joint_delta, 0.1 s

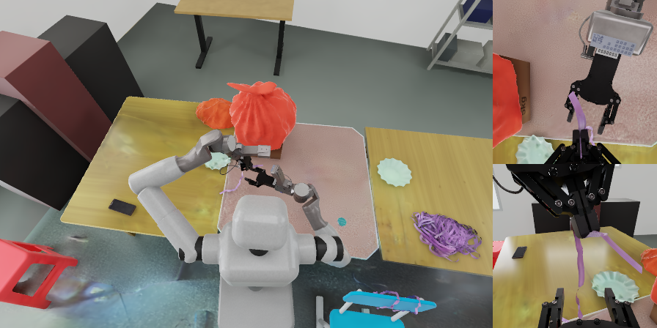R joints 3 28 -20 -126 23 29 33, 379 32 263, 42 90 -11, 91 -42 1, 52. L joints -113 40 83 -106 -40 60 -71, 374 27 356, 14 -39 -91, -98 10 -20, 2. Camera -189 19 1307, 51 3 -86, 1 -100 -2

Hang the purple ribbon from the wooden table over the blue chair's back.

R552457451534478518481501 L500500500500500500500498
